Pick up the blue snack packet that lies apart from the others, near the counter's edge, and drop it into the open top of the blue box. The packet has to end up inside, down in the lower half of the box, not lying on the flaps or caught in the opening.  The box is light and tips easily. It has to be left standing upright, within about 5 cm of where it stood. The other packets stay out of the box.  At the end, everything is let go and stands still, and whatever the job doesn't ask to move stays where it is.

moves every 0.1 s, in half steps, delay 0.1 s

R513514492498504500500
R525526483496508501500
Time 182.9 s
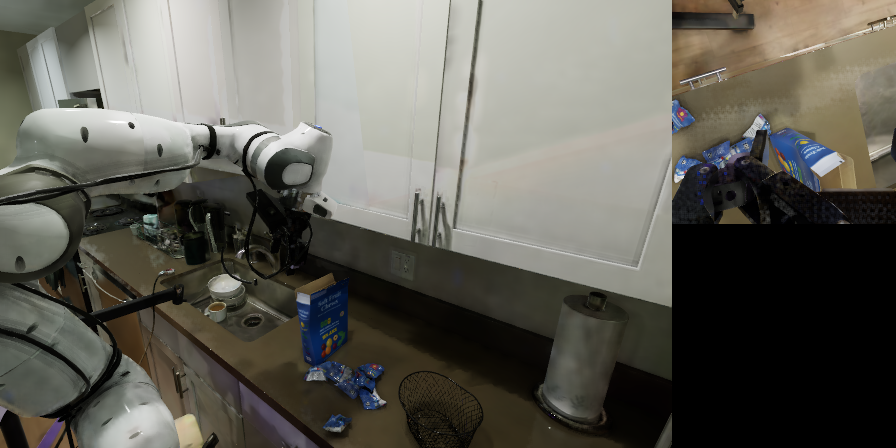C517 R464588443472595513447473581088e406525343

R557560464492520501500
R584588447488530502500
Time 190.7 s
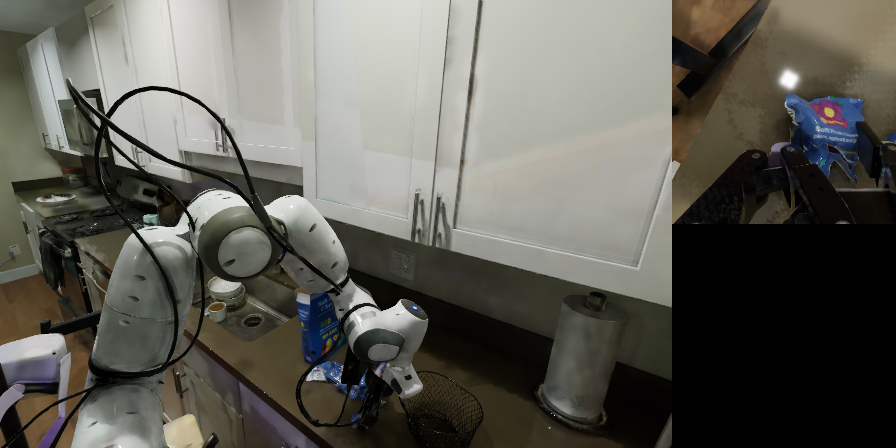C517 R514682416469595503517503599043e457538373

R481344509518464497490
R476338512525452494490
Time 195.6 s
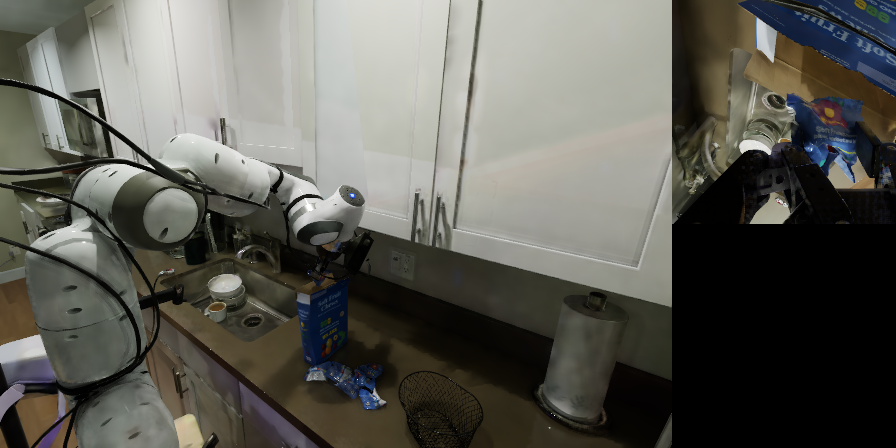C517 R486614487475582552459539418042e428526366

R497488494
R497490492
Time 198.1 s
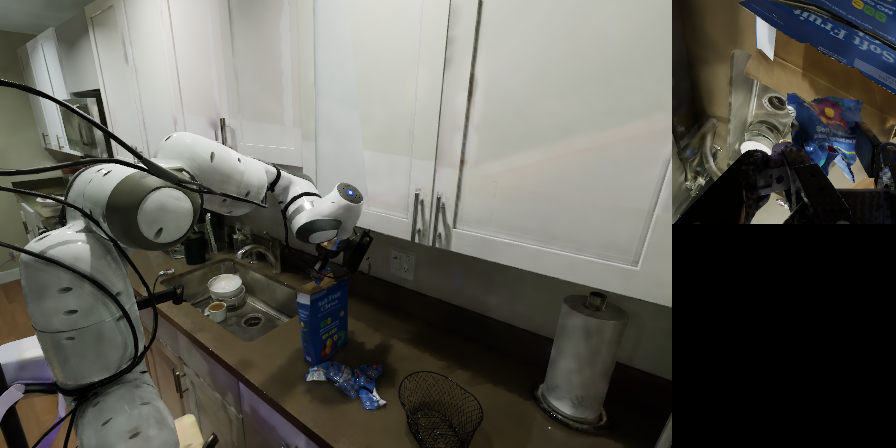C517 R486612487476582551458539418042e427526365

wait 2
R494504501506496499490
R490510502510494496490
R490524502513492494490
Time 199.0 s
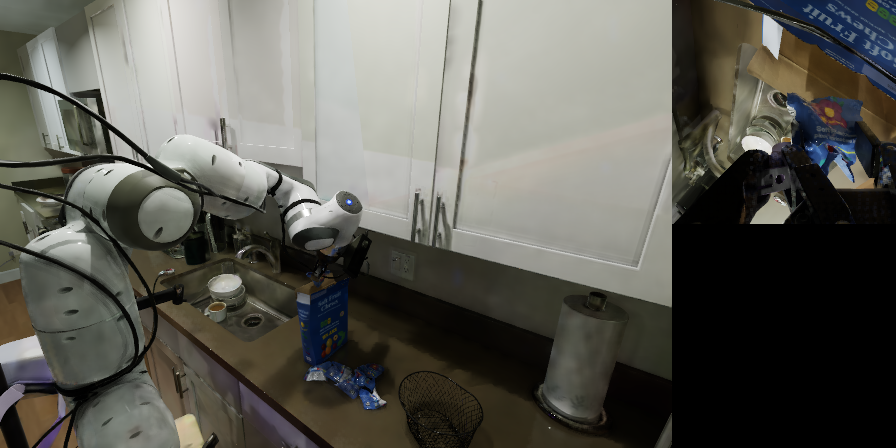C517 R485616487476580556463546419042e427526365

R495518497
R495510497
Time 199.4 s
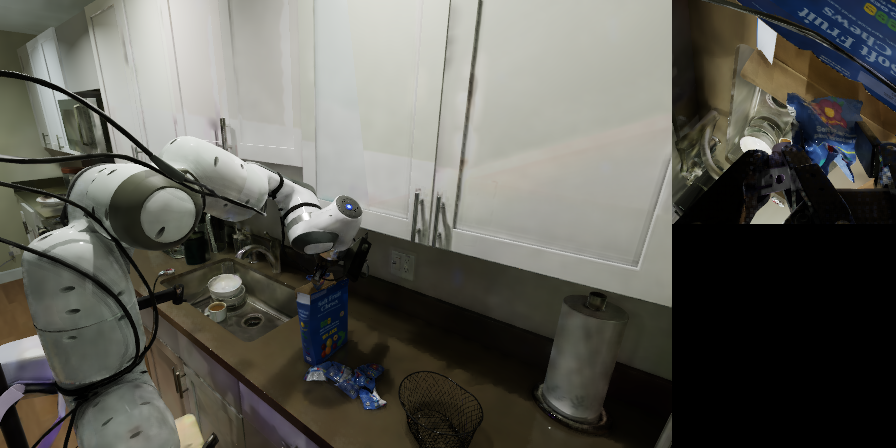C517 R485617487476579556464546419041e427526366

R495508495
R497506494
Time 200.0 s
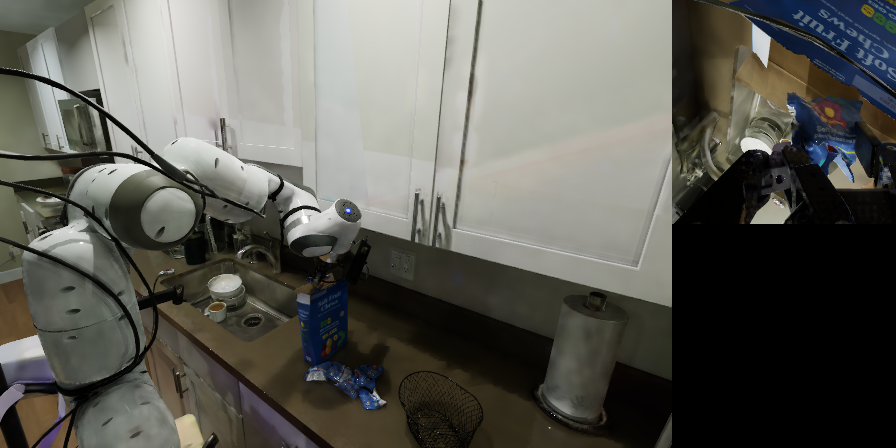C517 R485619487476579556463547419041e427526366

R498496498
R498496498
hold
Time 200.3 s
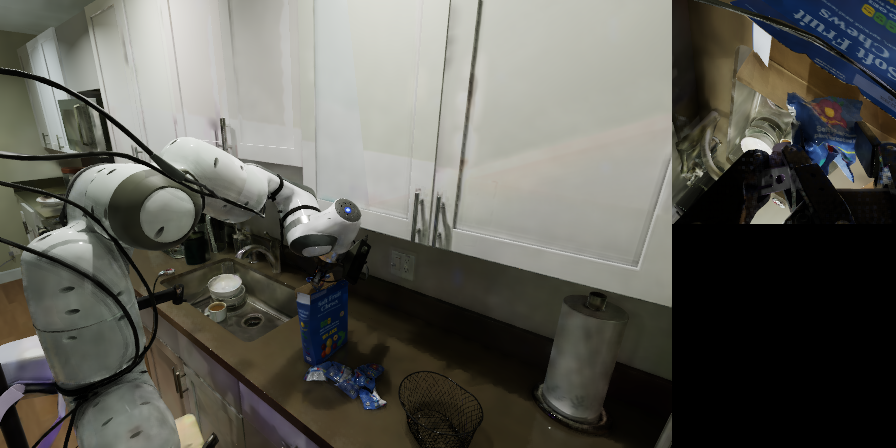C517 R485618487476579557463547419041e427526366

hold
hold
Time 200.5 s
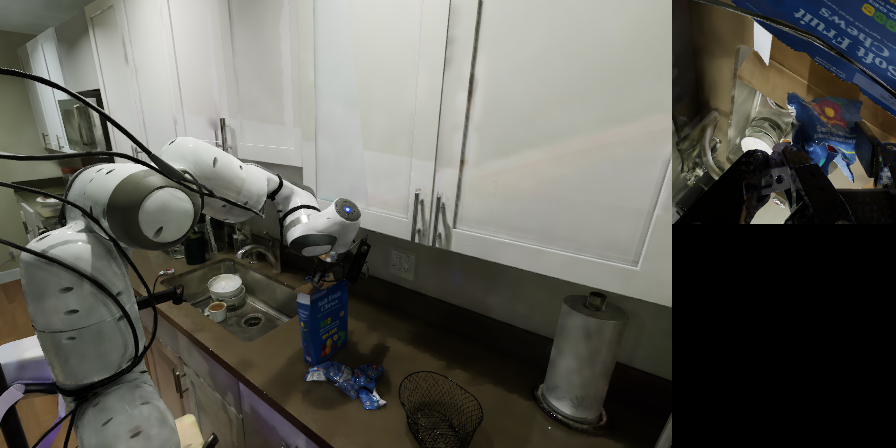C517 R484618487476579557464547419041e427526365

hold
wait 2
R500500500500500500520
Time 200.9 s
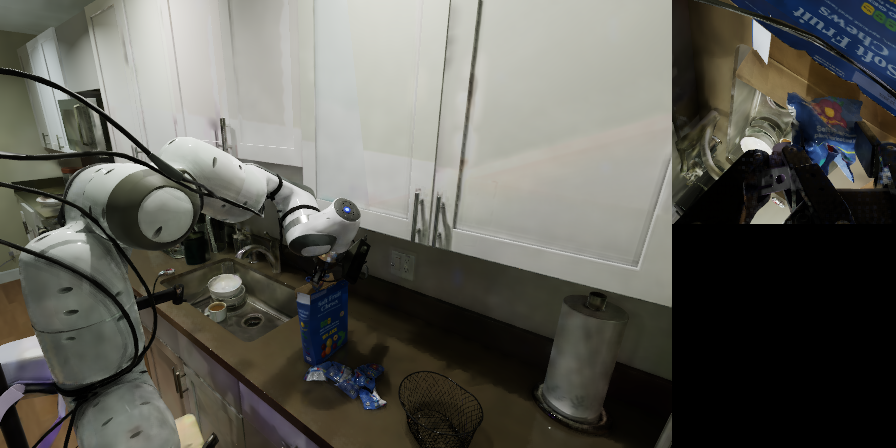C517 R484618487476579557464547419041e427526365

R500500500500500500520
R500500500500500500520
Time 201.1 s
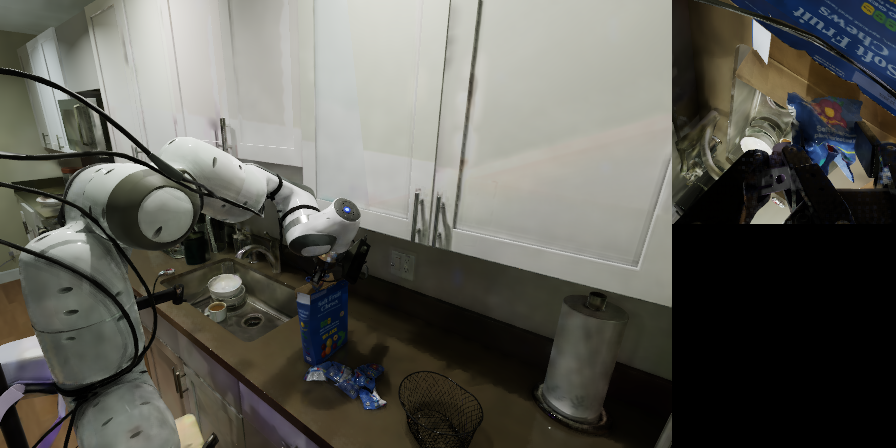C517 R484618487476579557464547419049e427526365

R502500500500500500512
hold
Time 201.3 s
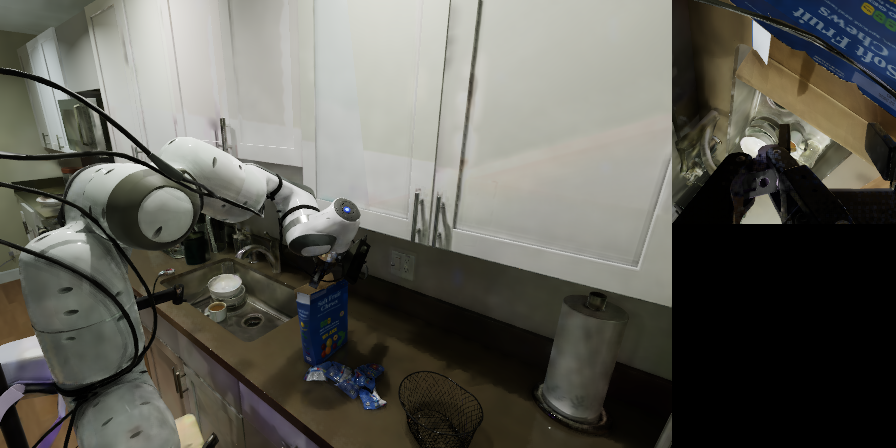C517 R484618487476579557464547419061e427526365

hold
hold
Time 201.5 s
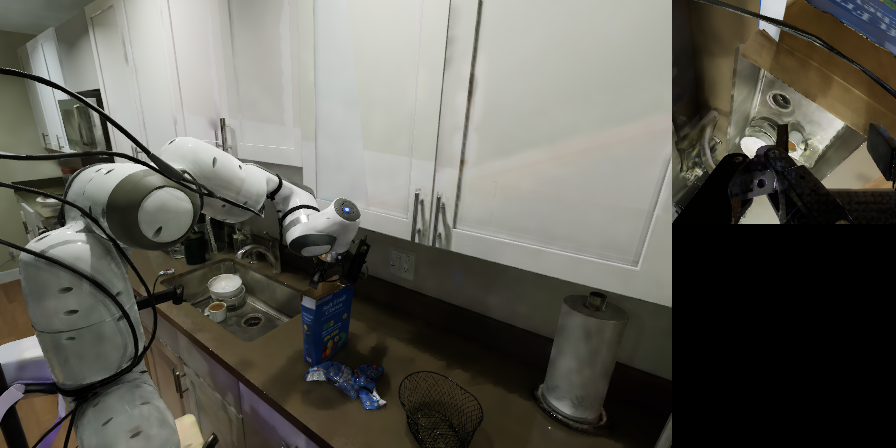C517 R484618487476579557464547419060e427526365

hold
hold
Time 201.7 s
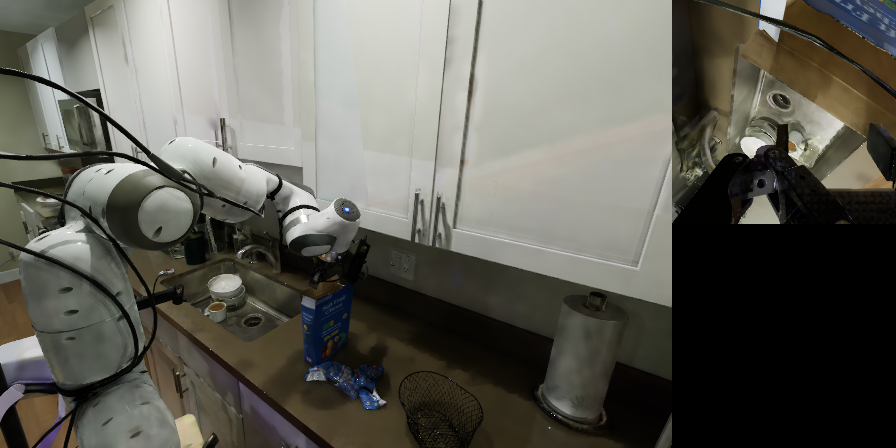C517 R484618487476579557464547419060e427526365

hold
hold
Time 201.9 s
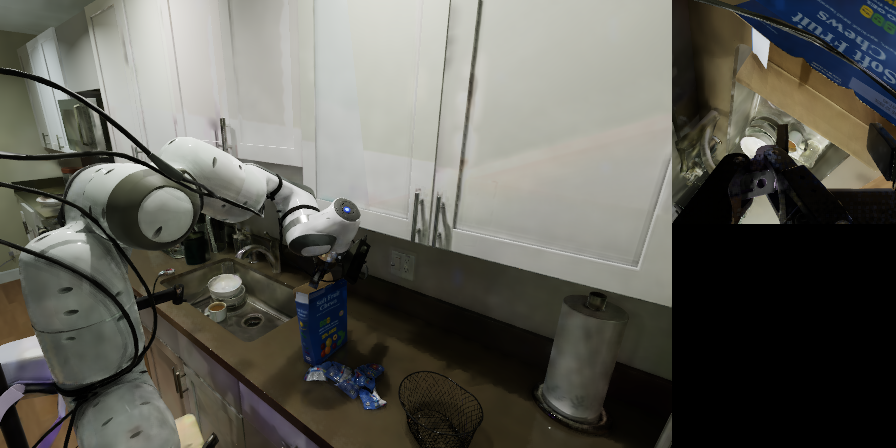C517 R484618487476579557464547419060e427526365

hold
hold
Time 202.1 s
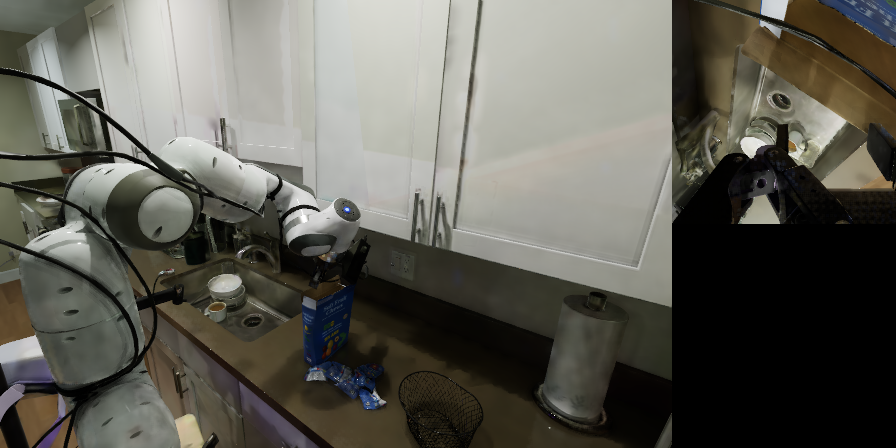C517 R484618487476579557464547419060e427526365

hold
hold
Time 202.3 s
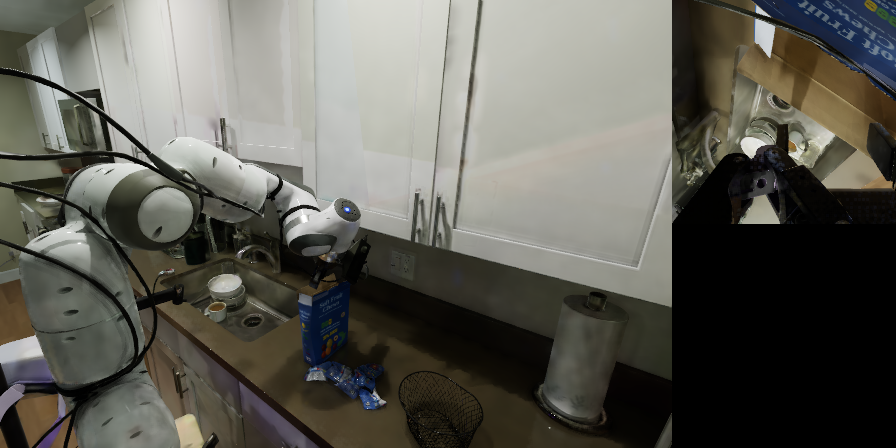C517 R484618487476579557464547419060e427526365

hold
hold
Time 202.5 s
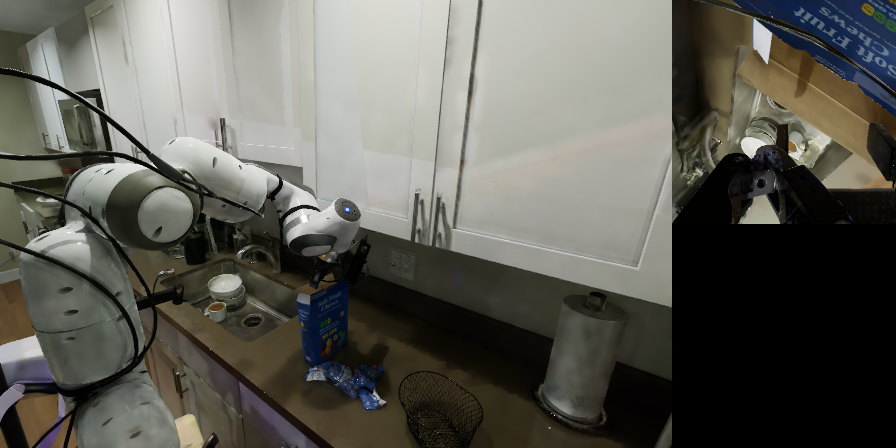C517 R484618487476579557464547419060e427526365

hold
hold
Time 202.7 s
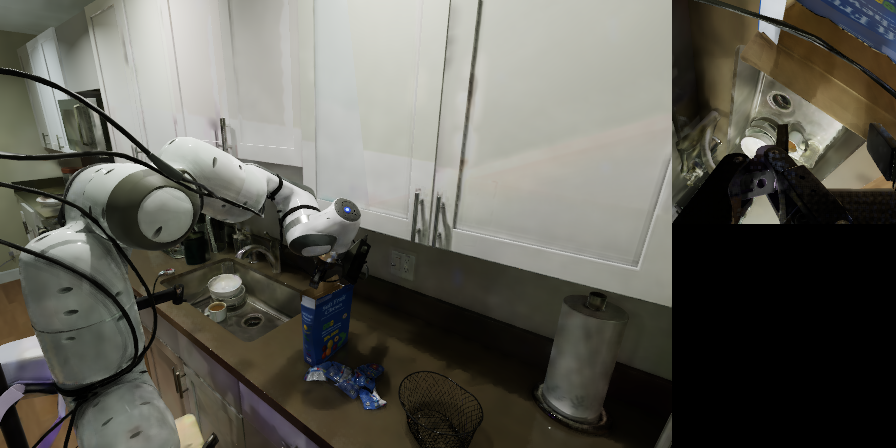C517 R484618487476579557464547419060e427526365

hold
R496490499
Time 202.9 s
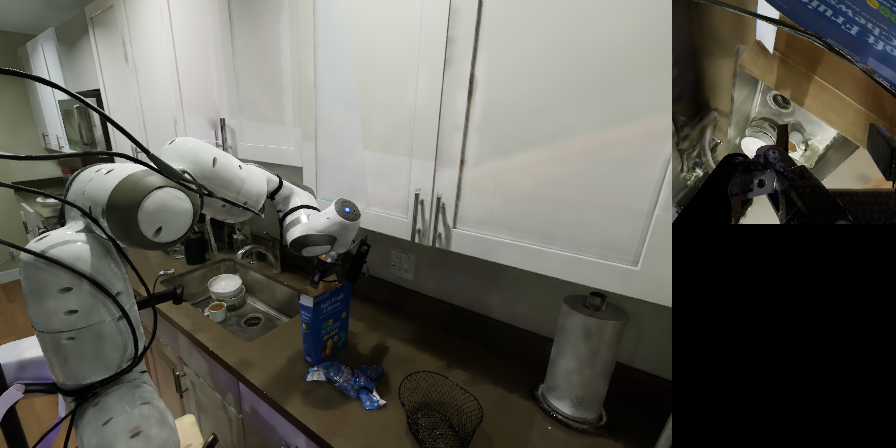C517 R484618487476579557464547419060e427526365

R493480497
R484458493490500490500
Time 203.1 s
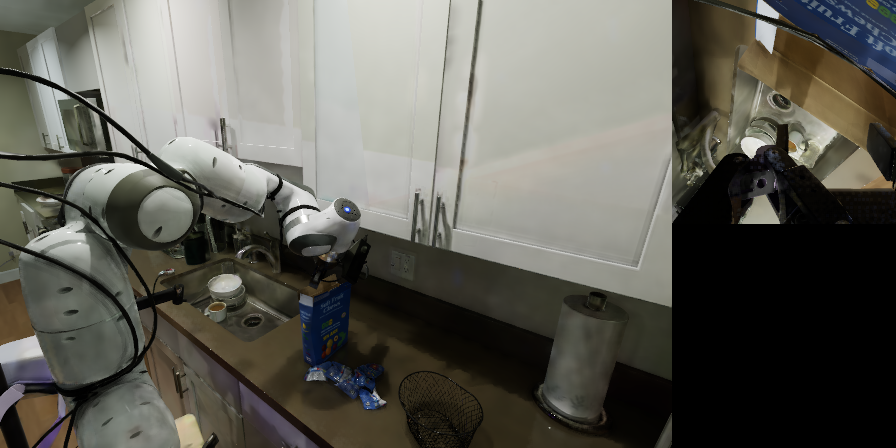C517 R484618487477579557464547420060e426526365

R476438488478500479500
R461426487463502464506
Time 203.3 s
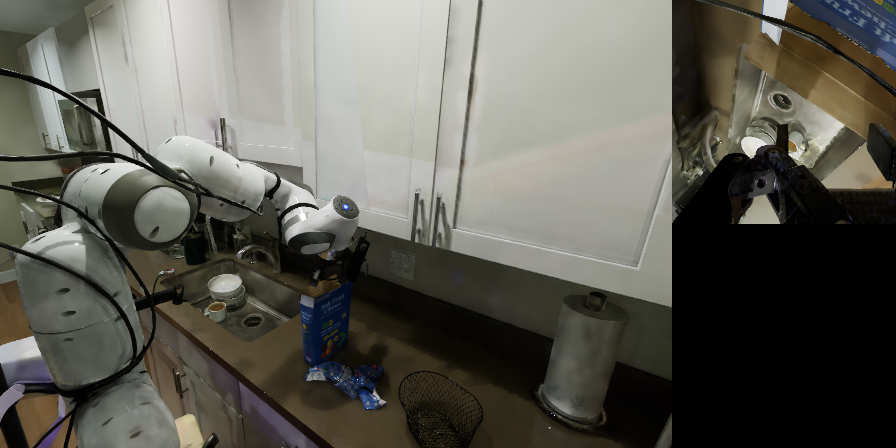C517 R484615486479581554466546418060e424525364

R449418489453504451506
R444424494448504446515
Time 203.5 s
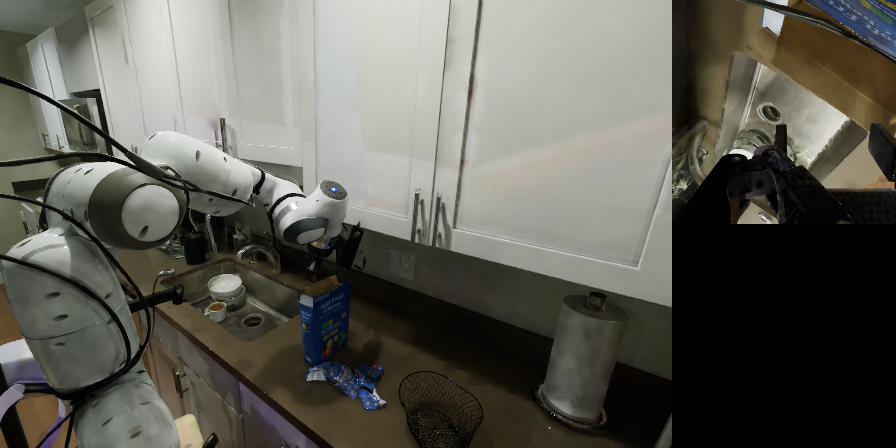C517 R480610486489588545472541413067e420525361

R444434496446504445510
R461452497454506455519
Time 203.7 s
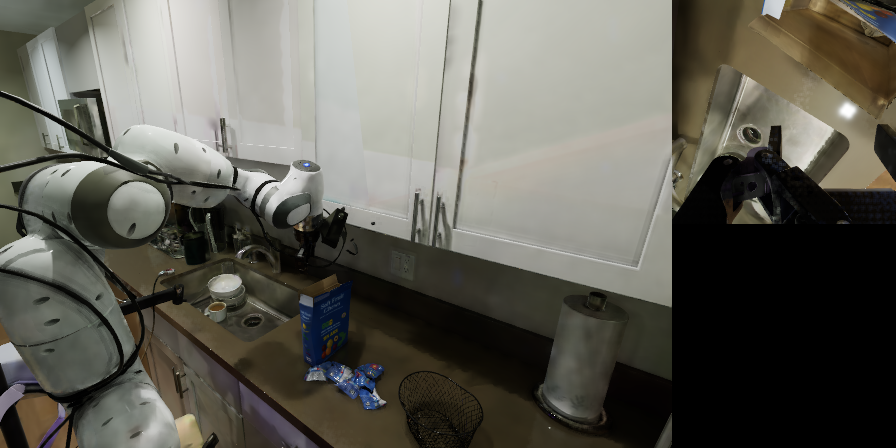C517 R474604485502594533478532408078e416524360

R480466500463506464511
R502480502478508479509
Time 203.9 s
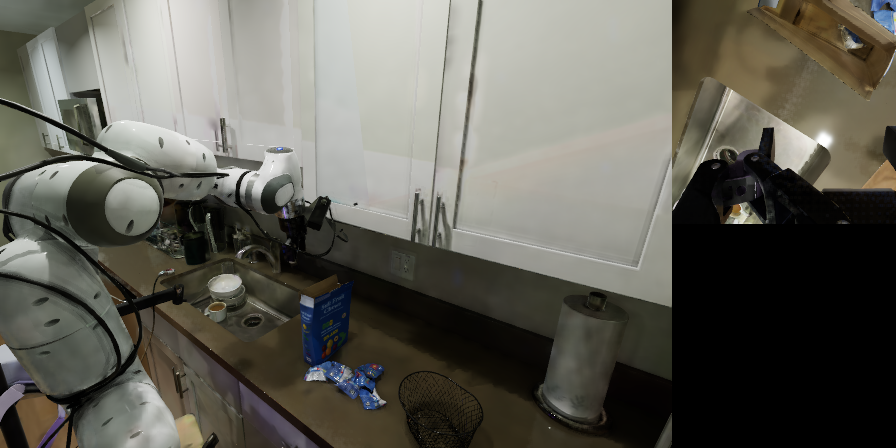C517 R470601485512596523481525405089e414524360

R515490503486508488500
R519498505493506495500
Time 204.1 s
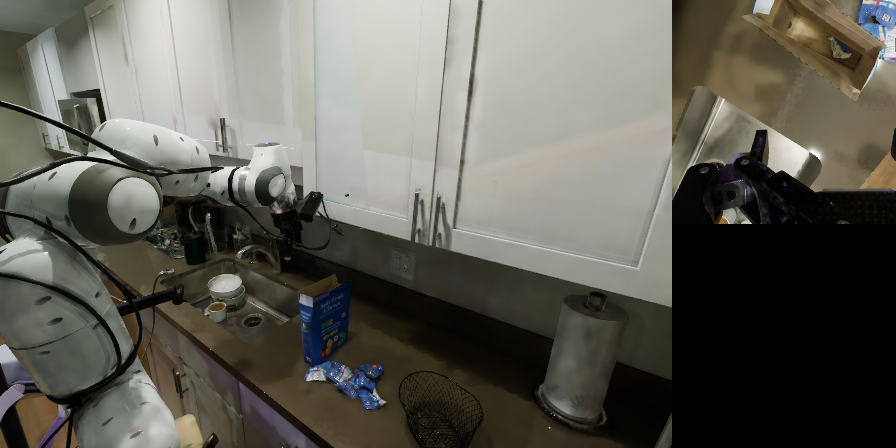C517 R469600484516597520482523404088e414524360

R517500507493506497500
R515500505496506499500
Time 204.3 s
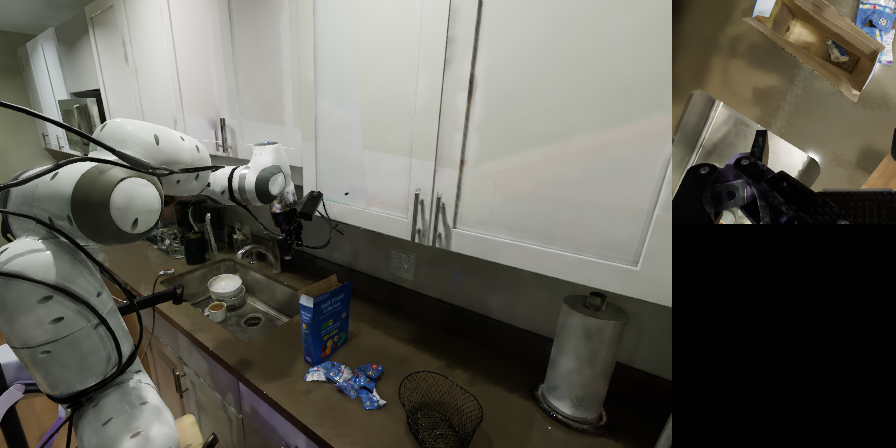C517 R470600484516597519482522404088e415524361

R515498505496506499500
R511498506
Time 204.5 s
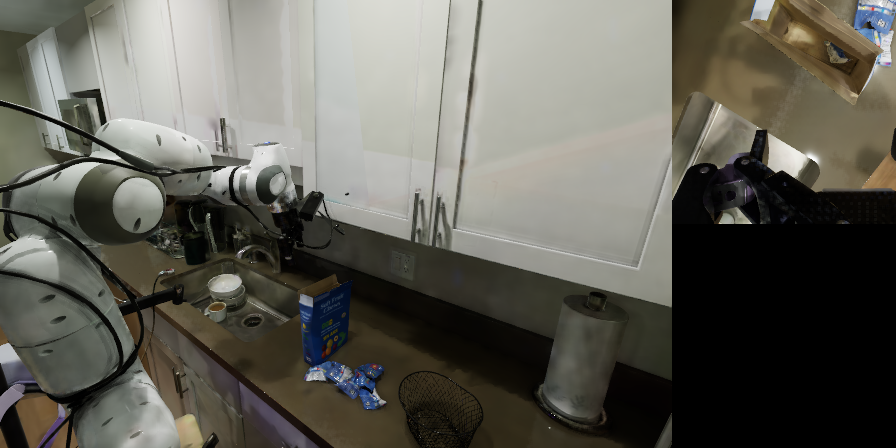C517 R471600485517597518480521404088e415525361

R507498505
R503500504
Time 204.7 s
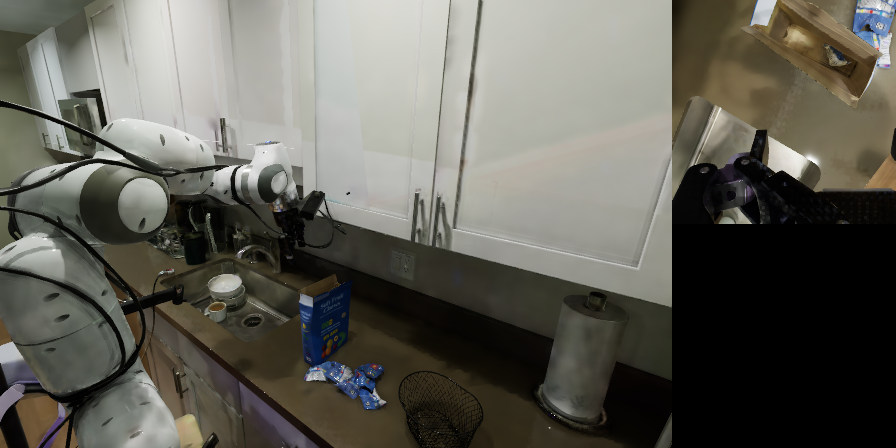C517 R471600485517597517480521404088e416525362

hold
hold
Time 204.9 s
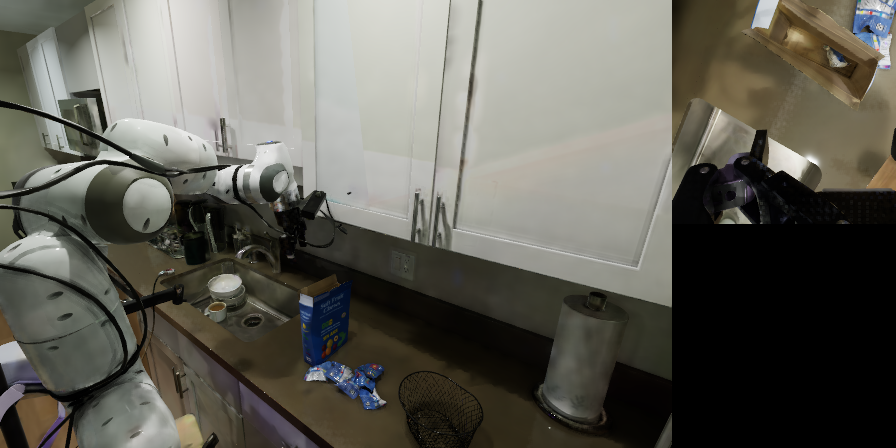C517 R472600485517597517479520404088e417525363

R496500499
hold
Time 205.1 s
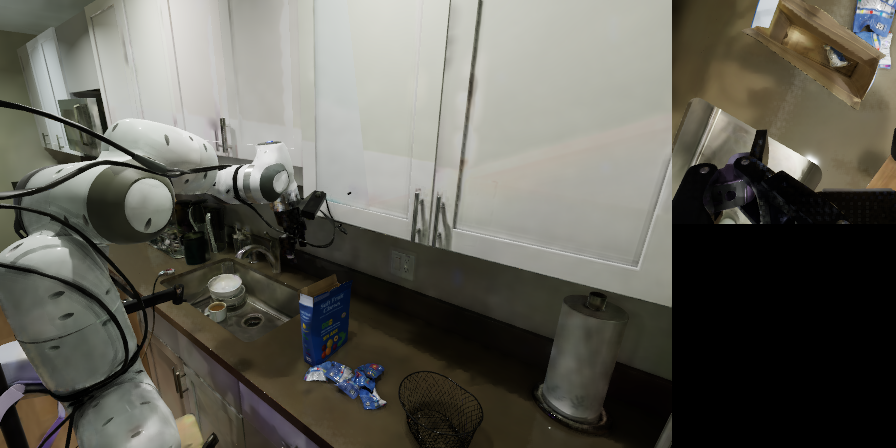C517 R472600486517597517479520404088e417525363

hold
hold
